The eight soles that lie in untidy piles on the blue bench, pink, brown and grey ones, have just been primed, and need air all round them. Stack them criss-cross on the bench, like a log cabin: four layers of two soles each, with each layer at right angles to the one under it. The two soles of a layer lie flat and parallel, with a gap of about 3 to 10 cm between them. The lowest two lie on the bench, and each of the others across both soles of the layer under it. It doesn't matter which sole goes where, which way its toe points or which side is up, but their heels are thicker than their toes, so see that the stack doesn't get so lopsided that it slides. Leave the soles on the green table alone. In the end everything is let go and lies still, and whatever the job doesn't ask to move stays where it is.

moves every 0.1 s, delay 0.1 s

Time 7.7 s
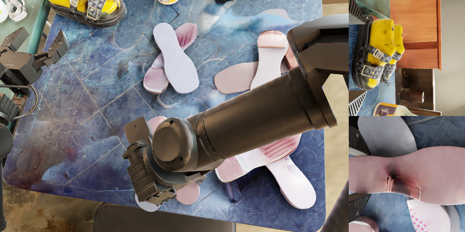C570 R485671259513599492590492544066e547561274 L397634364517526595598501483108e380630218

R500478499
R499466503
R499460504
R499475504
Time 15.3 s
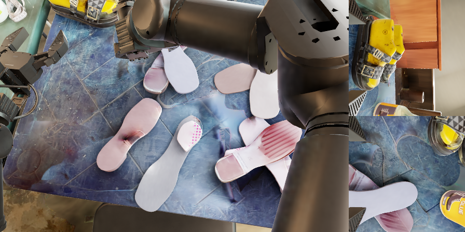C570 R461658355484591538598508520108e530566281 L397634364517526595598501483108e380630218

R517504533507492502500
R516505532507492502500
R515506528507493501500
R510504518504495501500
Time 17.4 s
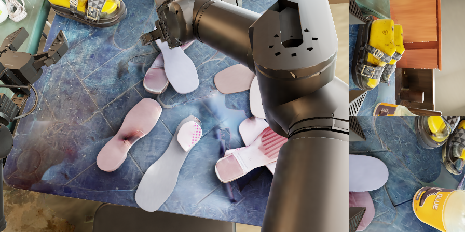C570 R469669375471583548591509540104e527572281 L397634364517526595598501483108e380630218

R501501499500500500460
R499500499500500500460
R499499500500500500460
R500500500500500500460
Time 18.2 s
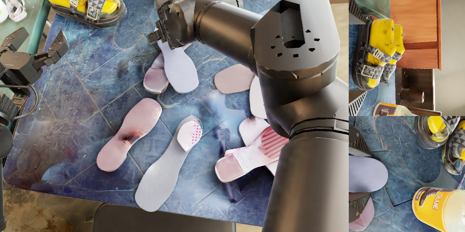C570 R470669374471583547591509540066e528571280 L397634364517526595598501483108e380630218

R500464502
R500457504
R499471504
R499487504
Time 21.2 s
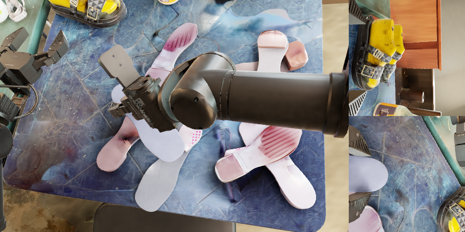C570 R445655314446577535569516571066e555574266 L397634364517526595598501483108e380630218

R488499474501495501490e503511493
R484500465500494502490
R489500477500496502490
R490502478500496502490
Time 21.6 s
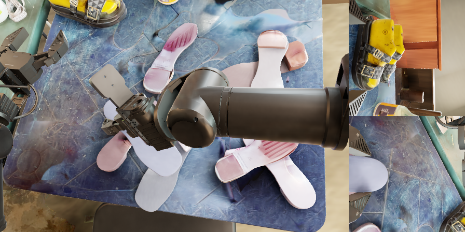C570 R441655304443576531563516576066e556577264 L397634364517526595598501483108e380630218

R488504473500495501490
R487505468500494501490
R490503478500496501490
R493508485500497501490
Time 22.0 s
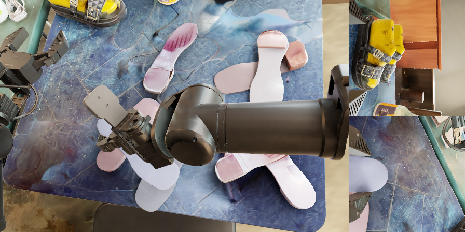C570 R437656294440575528558517580066e555580263 L397634364517526595598501483108e380630218

R494512490e498513494
R495514489499498501490e498513494
R496511492
R497508496
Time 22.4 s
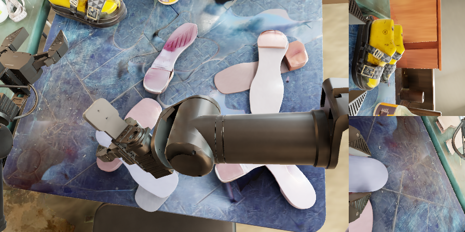C570 R435661290438574526556517581066e555583261 L397634364517526595598501483108e380630218

R497508496
R498507496500499500490
R498507496
R498506497500499501490
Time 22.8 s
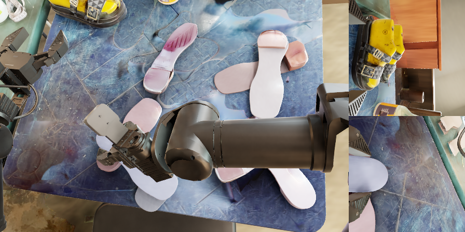C570 R435663288438574526555517582066e554585261 L397634364517526595598501483108e380630218

R498505497
R499503499
R500502500
hold
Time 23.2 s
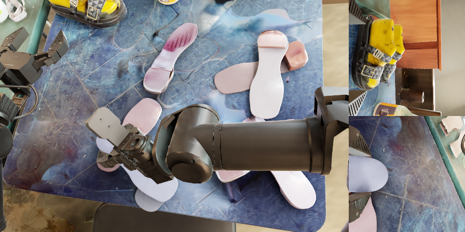C570 R434665288438574525555518582066e554586260 L397634364517526595598501483108e380630218

hold
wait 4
R499500500501500500540
R499500500501500500540
R500500499500500500538
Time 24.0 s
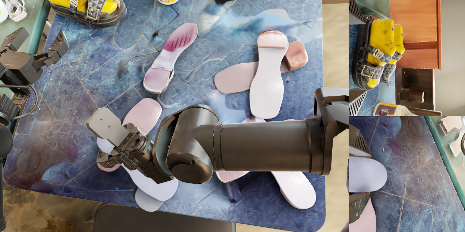C570 R434665288437574526555518582086e554586260 L397634364517526595598501483108e380630218

R500500500500500500522
R500500500500500500508
hold
hold
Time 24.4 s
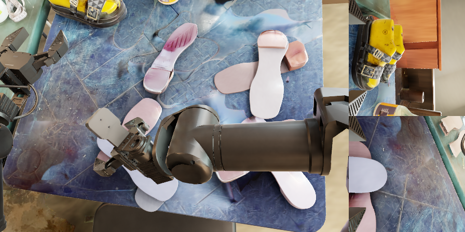C570 R434665288437574526555518582108e554585260 L397634364517526595598501483108e380630218

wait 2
R506489503500501499500
R512479507500502499500
R521479516501505498500
R529487520501508496500
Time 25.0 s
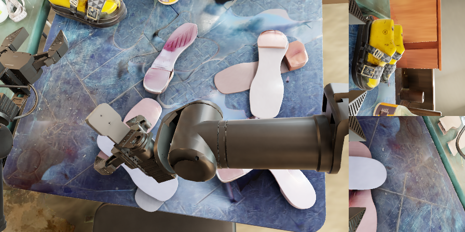C570 R439659290440575528558517580108e557583260 L397634364517526595598501483108e380630218

R531491520501509495500
R518494513501505498500
R518497513501505498500e508499492
R527499517500508497500
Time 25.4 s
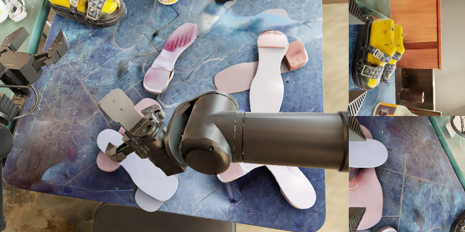C570 R448657297447577534566513574108e562579257 L397634364517526595598501483108e380630218

R532499519500509496500
R520499512500505497500
R520499513500506497500
R527499518500508497500
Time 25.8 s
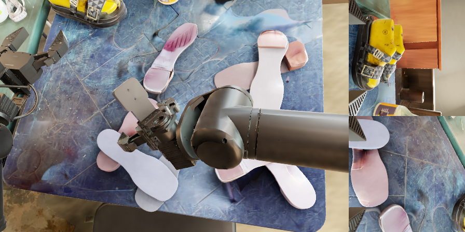C570 R458657302454580538573511567108e565577254 L397634364517526595598501483108e380630218

R534499522500509496500
R521499515500506497500
R520499514500506497500
R527499517500508497500
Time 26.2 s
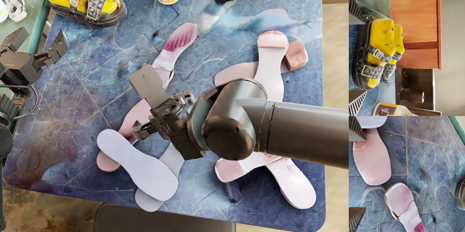C570 R467658308461582542580508559108e567575253 L397634364517526595598501483108e380630218

R534499522500509496500e506499492
R521499514500506497500e503501495
R520499513500506497500
R527500515499507497500
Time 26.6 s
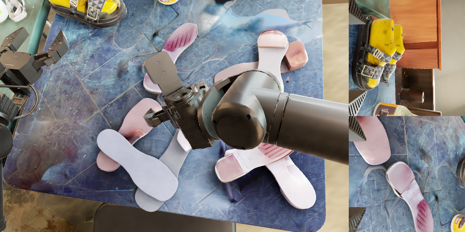C570 R477657314469584545586504551108e569574251 L397634364517526595598501483108e380630218

R534499522499509496500
R522499515500506497500
R520498514500506497500
R527499516499508497500
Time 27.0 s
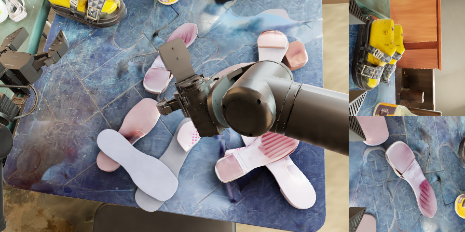C570 R487658320478586546591501542108e569573251 L397634364517526595598501483108e380630218

R534498522499509496500
R522499514500506497500
R521498514500506498500e500502499
R527499517499508497500
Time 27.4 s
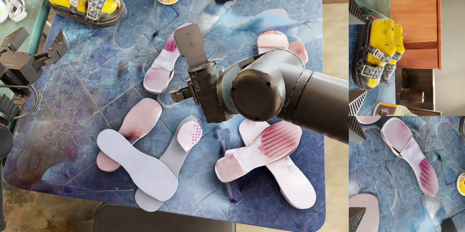C570 R497657327486587547594497534108e570572251 L397634364517526595598501483108e380630218

R534500521499510496500
R519500512499505498500
R519498513499505498500
R526498517498508497500
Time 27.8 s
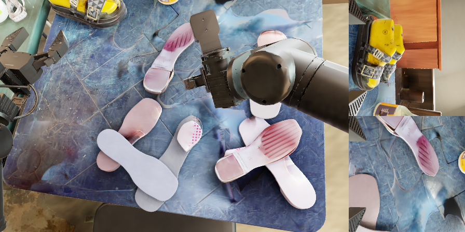C570 R507658333494589546597494524108e569572252 L397634364517526595598501483108e380630218

R533498522499510496500
R519498514500505498500
R520498513499505498500
R527499516498508497500
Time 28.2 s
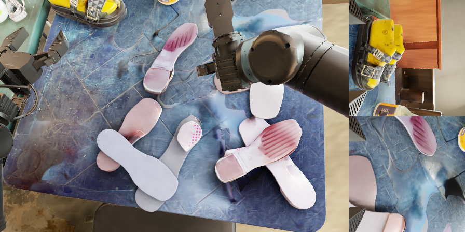C570 R517658339502590544598490515108e568571254 L397634364517526595598501483108e380630218

R533498521498510496500
R519498513499505498500
R520497514499505498500e495504505
R527499517498508497500e492505508
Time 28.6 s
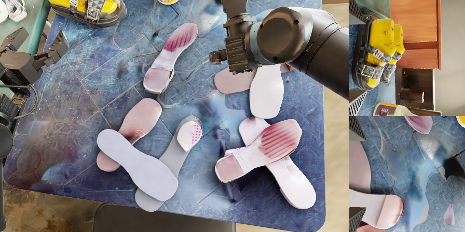C570 R527657345510590542599486505108e566571257 L397634364517526595598501483108e380630218

R532500520498510497500
R518500511499505498500
R519500513499506498500
R526504516498508498500
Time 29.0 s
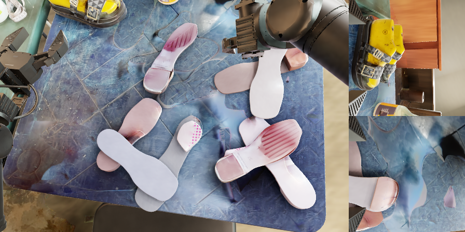C570 R536658351518591538598483495108e562571260 L397634364517526595598501483108e380630218

R529504517498508497500
R520503512498505498500
R511508508499504499500
R509512506500503499500
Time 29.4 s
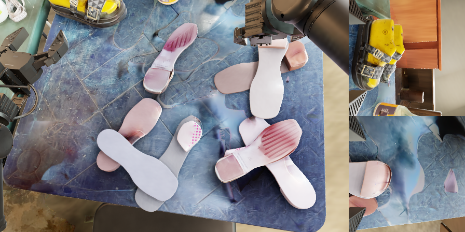C570 R545660357523591534597480487108e558572264 L397634364517526595598501483108e380630218

R507514504499502499500
R506512502
R504509502499502499500
R504508501
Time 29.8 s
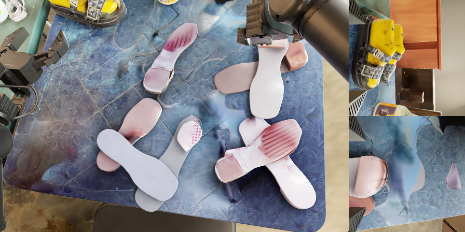C570 R547665358525591533597479485108e555573266 L397634364517526595598501483108e380630218

R503508502
R504507502
R504507502500501499500
R503506501
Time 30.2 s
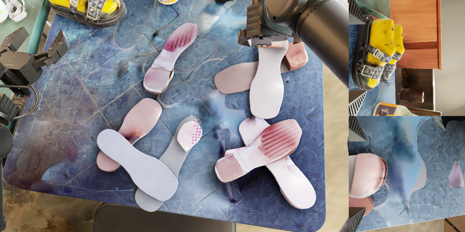C570 R549667359526591532596478484108e553574267 L397634364517526595598501483108e380630218

R502504500
R502501500
hold
hold
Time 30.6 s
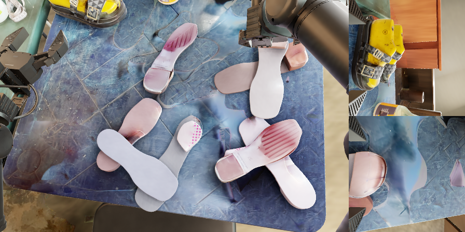C570 R549668359526591532596478484108e552574268 L397634364517526595598501483108e380630218

hold
R501501500500501500460
R502501500500501500460
R501501500500500500460
R501501500500500500460
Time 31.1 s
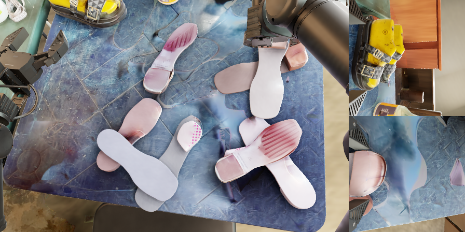C570 R549668359527591532596478483083e552575268 L397634364517526595598501483108e380630218

R500501500500500500460
R500500500500500500460
R500500500500500500460
hold
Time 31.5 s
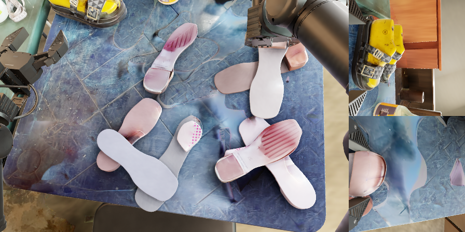C570 R549668359527591532596478483083e553574268 L397634364517526595598501483108e380630218

R501489500
R501478500
R500465502
R499458503
R499472504
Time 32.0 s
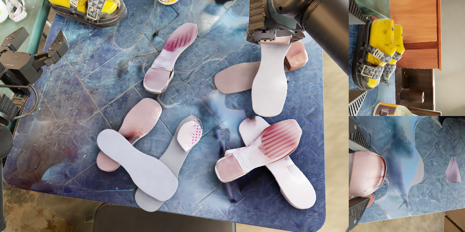C570 R550658358527591531596477483083e555571267 L397634364517526595598501483108e380630218

R500488504
R500499500
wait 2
R486499494499496501490
R472499489499491502490
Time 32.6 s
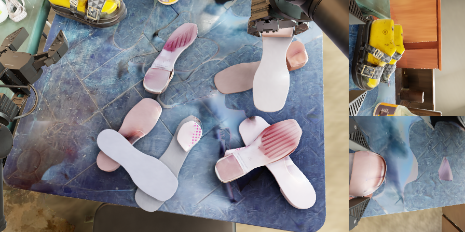C570 R548655358526591532596478485083e556569266 L397634364517526595598501483108e380630218

R465500486499489502490
R465500485498489502490
R465500486498489502490
R476500491499493501490
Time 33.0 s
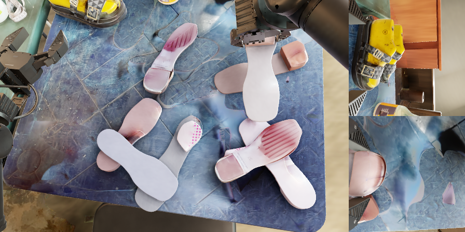C570 R534655352518593533598480501083e558569265 L397634364517526595598501483108e380630218

R477500490499493501490
R471500487499490501490
R465500485499489502490e499508498
R476501490499492501490e498508499
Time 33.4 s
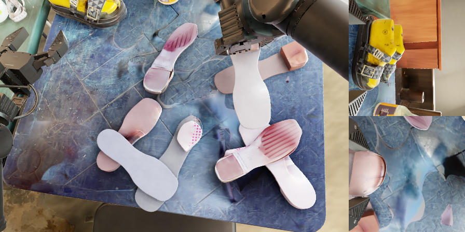C570 R523655347512593534597482514083e558570264 L397634364517526595598501483108e380630218

R475501491499493501490
R469499488498491501490
R463499485498488502490
R475500491499492501490
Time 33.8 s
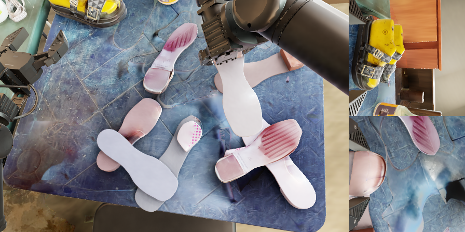C570 R512655342507594533595484526083e557572265 L397634364517526595598501483108e380630218

R475499491499492501490
R470499488499490501490
R464499486499489501490
R475499491499492501490
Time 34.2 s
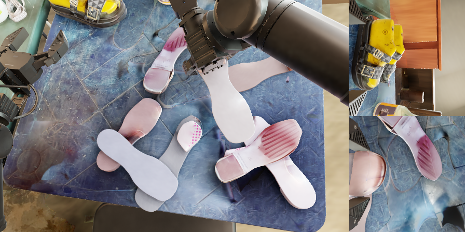C570 R500655337502595532591486538083e555573266 L397634364517526595598501483108e380630218

R475499491498492501490
R470499489498491501490
R463499486498489501490e486508508
R474499490499492501490e490508505
